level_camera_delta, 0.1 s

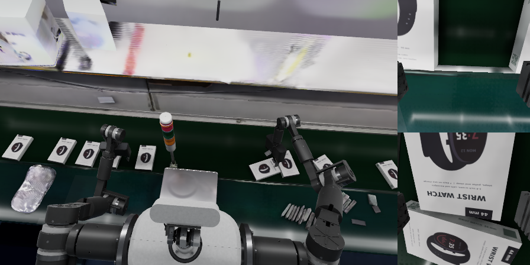R 460 1240 623, 8 96 -25, -32 27 91, 80. L -421 1210 609, 0 100 -1, 100 0 -4, 80. Camera 1303, 2 84 55, 100 -2 0

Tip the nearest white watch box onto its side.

R507512503500500500500 L500500500500500500500
